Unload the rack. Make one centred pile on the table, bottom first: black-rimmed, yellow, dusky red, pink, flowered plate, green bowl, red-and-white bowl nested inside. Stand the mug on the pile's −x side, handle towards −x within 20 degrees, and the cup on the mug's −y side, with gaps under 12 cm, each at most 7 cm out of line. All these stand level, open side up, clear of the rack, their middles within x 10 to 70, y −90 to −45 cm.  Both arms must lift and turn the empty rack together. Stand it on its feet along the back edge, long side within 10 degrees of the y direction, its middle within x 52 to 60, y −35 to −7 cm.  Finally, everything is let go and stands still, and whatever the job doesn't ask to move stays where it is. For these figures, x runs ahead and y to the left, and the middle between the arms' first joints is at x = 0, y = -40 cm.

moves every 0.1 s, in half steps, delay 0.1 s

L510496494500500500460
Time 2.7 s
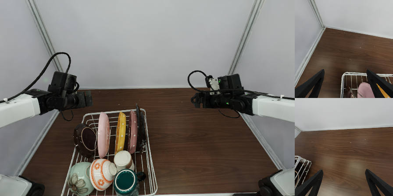C538 R563622396468559574595522523094 L420617391491563577598493518094

L522492489498500501460
L546484476498502501460
L565472468500502500467
L551466476504498500473
L548458475509498499488
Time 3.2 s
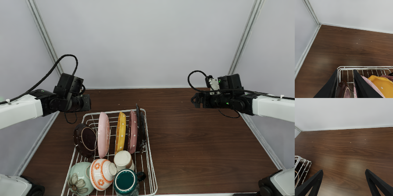C538 R563622396468559574595522523094 L431618386496566575599494511023

L546458472509496499500
L561456463512500500500
L547454474511498498500
L543456474512498497500
L542456472514498496500
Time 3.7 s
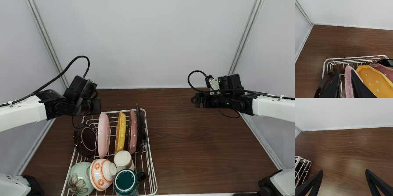C538 R563622396468559574595522523094 L442616379499566575600495505022

L556458461516500495500
L547458469514500496500
L544458468516500495500
L544458468516500492500
L557462458516504492500
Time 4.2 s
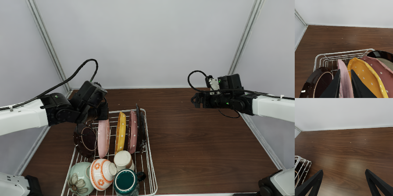C538 R563622396468559574595522523094 L453614371505563577600494498022

L545464466515502493500
L540468466516500492500
L542472465516500492500
L555474452517504490500
L542478465515502491500
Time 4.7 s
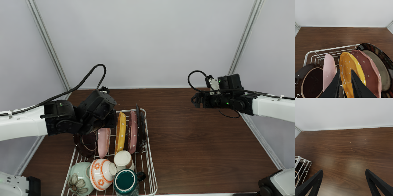C538 R563622396468559574595522523094 L465612361515559579599492488022

L540486466515500491500
L544492464516500488500
L556500450516504488500
L543500462514502489500
L539502464515498486500
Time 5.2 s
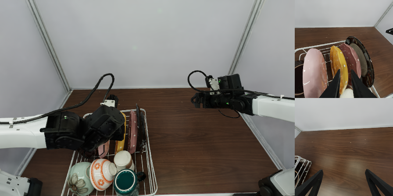C538 R563622396468559574595522523094 L476613350525555580597489478022

L539504464516496483500
L547508455516500483500
L541506463514498484500
L529504475514494484500
L522500482513492483500
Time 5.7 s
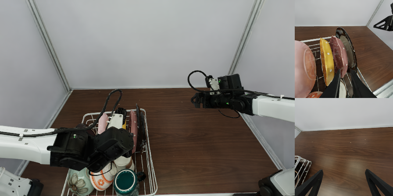C538 R563622396468559574595522523094 L484617342531550581595485473022

L519502481514494484500
L517502482512494486500
L515500486511494487500
L511494491511492487500
L509496495510492489500
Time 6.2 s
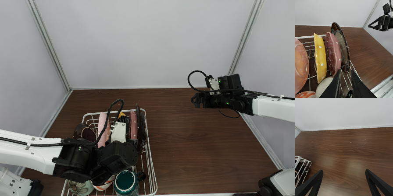C538 R563622396468559574595522523094 L488620337535546582594481471022

L504498495510492489500
L504500495509492492500
L506502494509494492500
L505498497509494492500
L500494500507494493500
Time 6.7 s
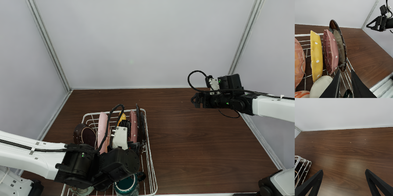C538 R563622396468559574595522523094 L489622335536544582593479470022

L498492504507492493500
L498488504507492493500
L496490505507492496500
L495490503507494496500
L497492502505494497500
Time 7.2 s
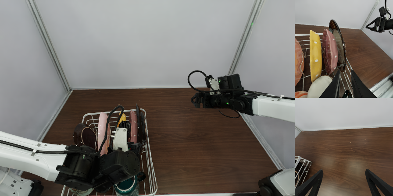C538 R563622396468559574595522523094 L489621335536542583593478471022

L497494502503496498500
hold
hold
hold
hold
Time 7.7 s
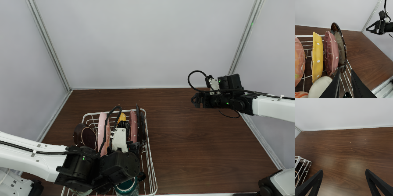C538 R563622396468559574595522523094 L489620336534540585593477473022

hold
L504502502
L507504507
L510508517
L516512526
L520514532
L520516532
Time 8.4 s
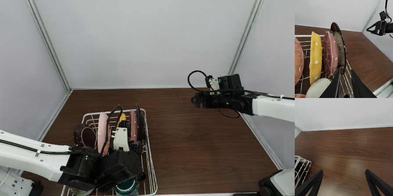C538 R563622396468559574595522523094 L490622338533539586594476475022

L521516527498508501500
L519512516498508501500
L517512513498510501500
L518512510497508502500
L516512514497508502500
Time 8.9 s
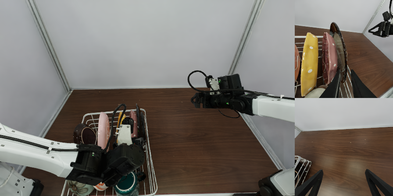C538 R563622396468559574595522523094 L492623342533538586594476475022

L517514516497508502500
L516510514497508502500
L516510514497508502500
L514508508498508504500
L512508504498508504500
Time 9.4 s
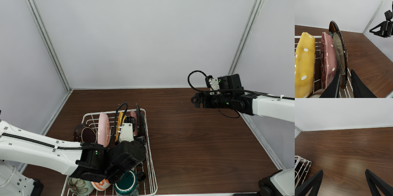C538 R563622396468559574595522523094 L493625345533539586594476475022

L510504501497508502500
L510502501497508502500
L509502499497508502500
L509502499497508502500
L507502500498506501500
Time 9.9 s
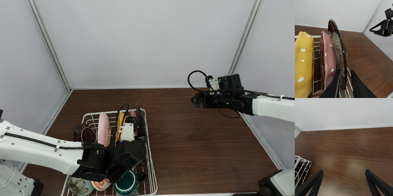C538 R563622396468559574595522523094 L494625345534540585594477474022

L505500501
hold
hold
hold
hold
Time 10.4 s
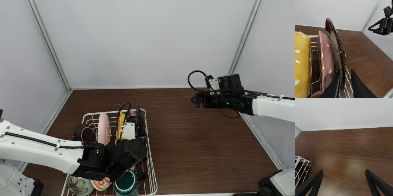C538 R563622396468559574595522523094 L495625345536540584593477472022

hold
L497500499500500500478
L497500499500500500478
R498498501500500500460 L497498499499498498489
R497494499498500501460 L501496495498500492500
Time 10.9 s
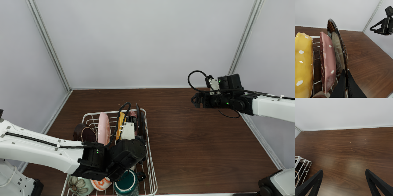C538 R563622396468559574595522523081 L494626346534540585594478473003

R495490499499500503460 L496492493499498487500
R491484501498498504476 L490488495497496480500
R487472501497500507482 L483480492499498475497
R482462501498500508493 L478472487500500469497
R475448501497500511500 L475468475501508471497
